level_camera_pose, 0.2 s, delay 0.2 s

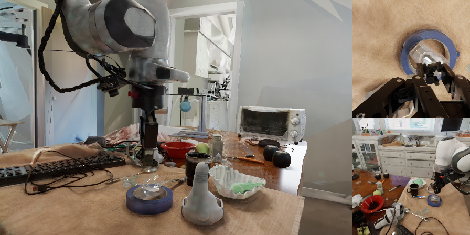R -61 145 506, 1 100 -2, -24 2 97, 26. Camera 262, 0 10 100, 100 -4 0
R485536376501600498476502597026

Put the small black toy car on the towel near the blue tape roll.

R479536355500600500502500600000
